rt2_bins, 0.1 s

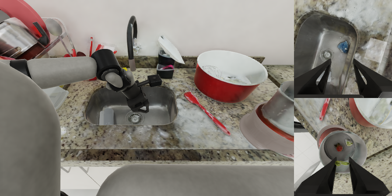R 371 -451 213, 6 10 -99, 84 -54 0, 32. L 424 74 72, 13 -42 -90, -96 -29 -1, 59. Base. Camera 63 60 476, 71 0 -71, 1 -100 0

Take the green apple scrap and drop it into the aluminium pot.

0 129 128 129 128 127 128 174 128 128 128 128 128 128 85 128 128 128
